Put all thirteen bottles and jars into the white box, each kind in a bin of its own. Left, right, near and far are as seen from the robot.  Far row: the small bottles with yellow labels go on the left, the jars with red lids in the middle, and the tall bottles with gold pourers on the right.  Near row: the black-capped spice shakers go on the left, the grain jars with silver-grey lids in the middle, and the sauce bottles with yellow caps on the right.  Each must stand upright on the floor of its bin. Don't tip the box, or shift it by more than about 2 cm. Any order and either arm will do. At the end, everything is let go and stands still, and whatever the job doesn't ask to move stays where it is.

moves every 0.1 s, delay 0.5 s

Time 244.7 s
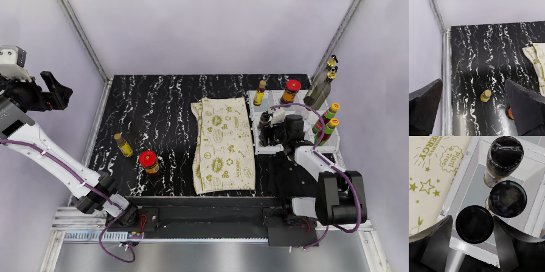C559 R566714381467560573591501541056 L396617362510529595600499490087

R504459471502496500500
R489471468498492500500
R477479468497488500500
R464486473496486499500
R456490476497484499500
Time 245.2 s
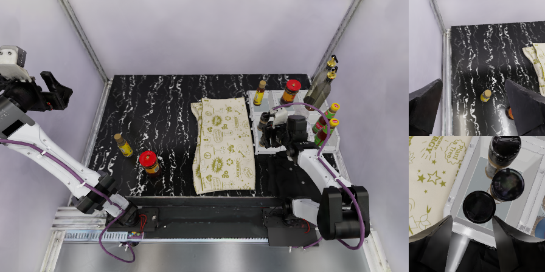C559 R567705376469559575592500539056 L396617362510529595600499490087

R456490481498486499500
R458490487499489499509
R459488491500491500509
R458488495500492500508
R458490497500493500509
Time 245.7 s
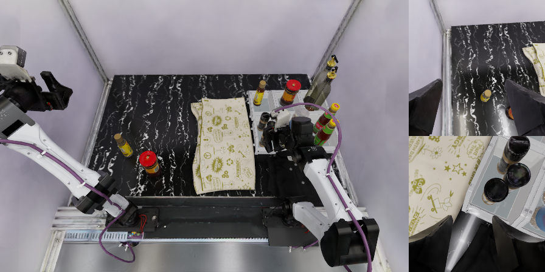C559 R559698364459561568586501551056 L396617362510529595600499490087

R457491498501494500508
R457490499502494500505
R455487501503494501507
R453484504503494502507
R452483504504494503506
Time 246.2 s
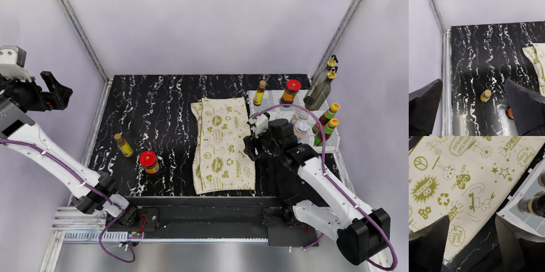C559 R543697358449564558576501565066 L396617362510529595600499490087

R450484504504494503506
R450485503504494504506
R449485503504494504500
R448485503504494504500
R447484502503494504500
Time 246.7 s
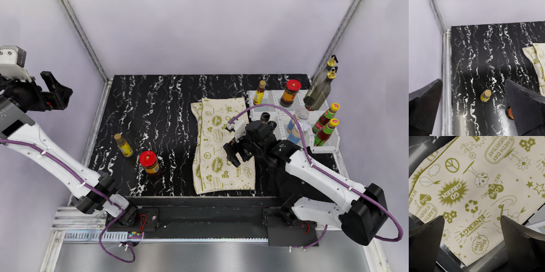C559 R524698353445569547566501575079 L396617362510529595600499490087

R447484502503494504500
R447485501503494504500
R448486500503494504500
R448487499503494503500
R447487500503494503500
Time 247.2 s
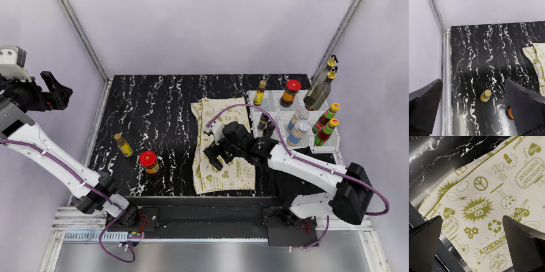C559 R507698349441570540557501582084 L396617362510529595600499490087

R447487499502494503500
R449489498502494503500
R450491497501494502500
R452493496501494501500
R456495496501495500500
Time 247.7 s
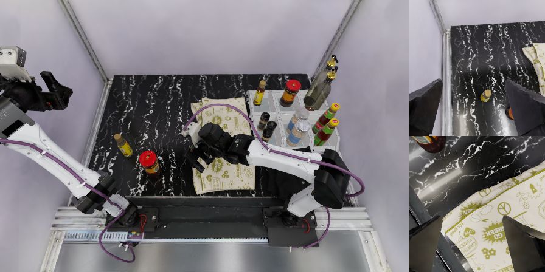C559 R488697347437570534548501588084 L396617362510529595600499490087

R467496497501496500500
R474497498
R478496500501498500500
R478495501
R481496501501498501500
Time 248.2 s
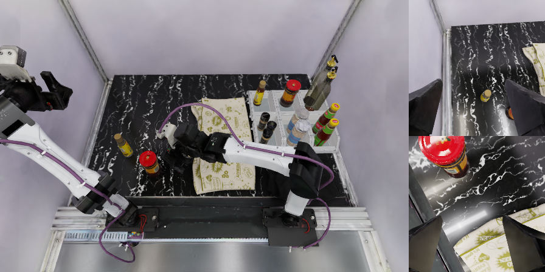C559 R469695344433569528540501592084 L396617362510529595600499490087

R484498501
R487498501
R486497502
R485497501501499501500
R486497501
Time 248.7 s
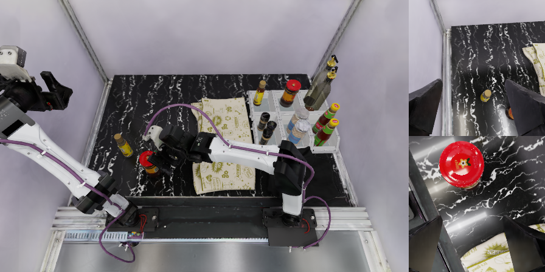C559 R461695343433570526537501593084 L396617362510529595600499490087

R486497502501499501500
R490497502
R493496503
R495496502
R495496502
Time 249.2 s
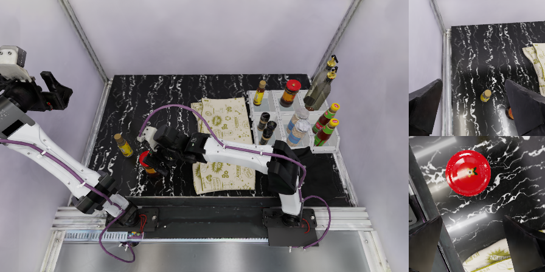C559 R457695342433570525535501594084 L396617362510529595600499490087

R494496502
R494495503
R495496503
R497498502
hold
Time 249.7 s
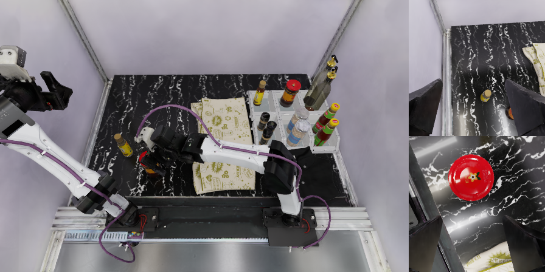C559 R456696342433570524535501594084 L396617362510529595600499490087

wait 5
R493503503500500502500
R486507505
R477517508
R471525511
R469529512
R469529512
R473519510501499503500
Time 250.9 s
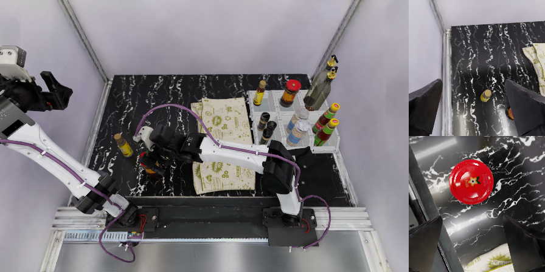C559 R454696343433569525535500594084 L396617362510529595600499490087

R477511508501499504500
R486501505501499503500
R492495502501499503500
R496493501
R498494500
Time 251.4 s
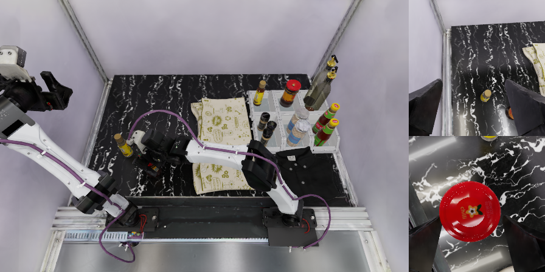C559 R444710347434571524535500594084 L396617362510529595600499490087

R498495500
R498495500
R498495500
R498495500501499502460
R499495500500500502460
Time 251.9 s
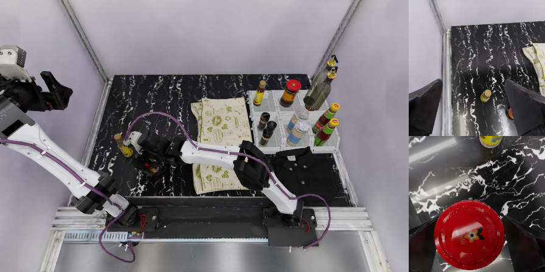C559 R441711348433570525535500594084 L396617362510529595600499490087

R500496500500500501460
R500497500500500501460
R500497500500500501460
R500497500500500501460
R492474503502500507490
R483452506505500514490
R492435503504500511490
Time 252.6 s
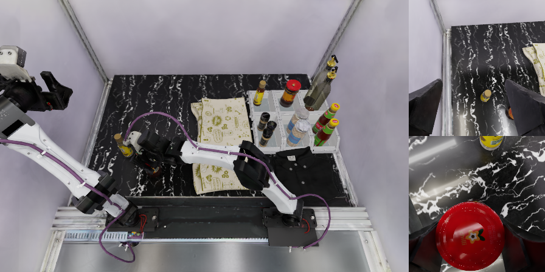C559 R441711348433570525535500594066 L396617362510529595600499490087

R502418499503500508490
R501419499503500508490
R498426500503500510490
R497439501504500510490
R498449501503500510490
R496450501503500510490
R493448502504500512490
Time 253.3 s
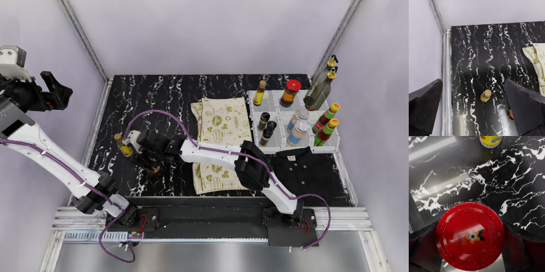C559 R442706347434572524535500594066 L396617362510529595600499490087

R491448503504500512490
R492454503504500512490
R494467502503500509490
R496487501502500504490
R507503506500502500490
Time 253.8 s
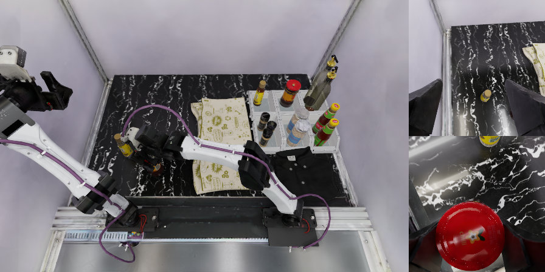C559 R443703347435573524535500594066 L396617362510529595600499490087

R518513512499504497490
R531514518497507494490
R543511522497508493490
R549505528497510493490
R543506524497510493490
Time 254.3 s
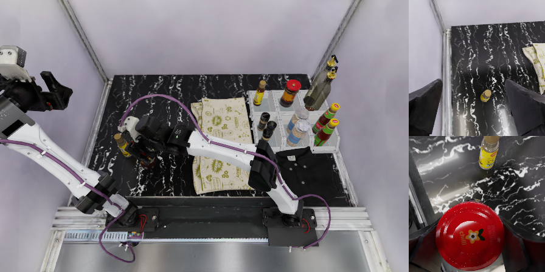C559 R441686347427563527535500594066 L396617362510529595600499490087

R544510520496509493490
R544515517496509493490
R549522517495510492490
R542523517495509492490
R543519520496509493490
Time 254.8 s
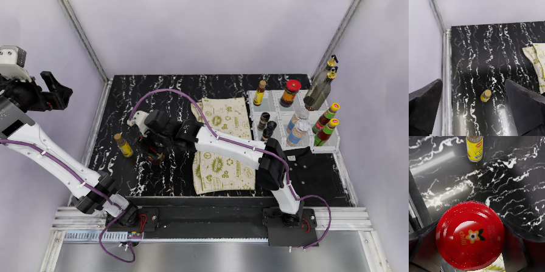C559 R452683354430564532541500591066 L396617362510529595600499490087

R543518520496510494490
R548519520496510494490
R541519517496509494490
R542518518496509495490
R542519518496509495490
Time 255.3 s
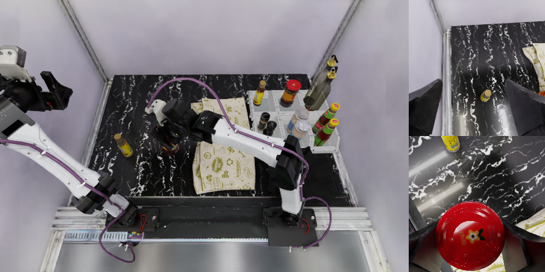C559 R465679360434565537549500587066 L396617362510529595600499490087

R547522518495509494490
R539523516495508494490
R539521517495507494490
R540523516494507494490
R545525516494507493490
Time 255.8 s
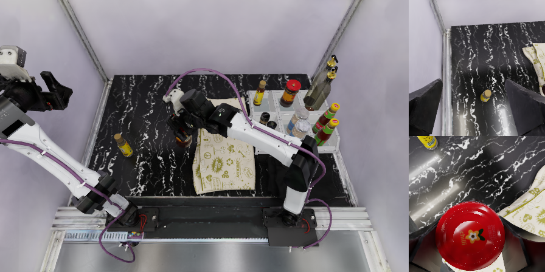C559 R480676367438565544558500582066 L396617362510529595600499490087

R540527513493506493490
R541526514494506493490
R540525514493506493490
R543525515493506493490
R538526512493505493490
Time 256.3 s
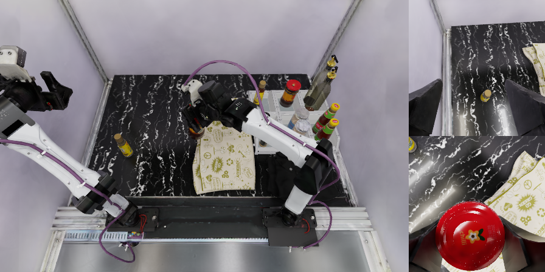C559 R493673375442563551566501575066 L396617362510529595600499490087

R540526513493506494490
R540526512492505494490
R543526514491506494490
R537527512491505494490
R537526513492505495490
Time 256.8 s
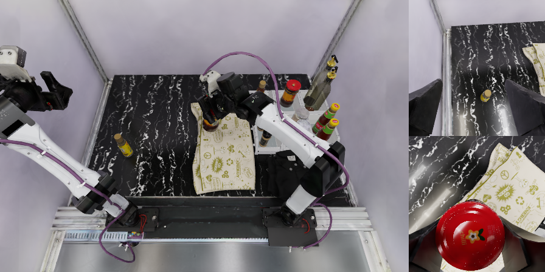C559 R508670383448563558574500567066 L396617362510529595600499490087

R536522513492505496490
R539519515493505497490
R534518513493504497490
R535515514494504497490
R534512515494504497490
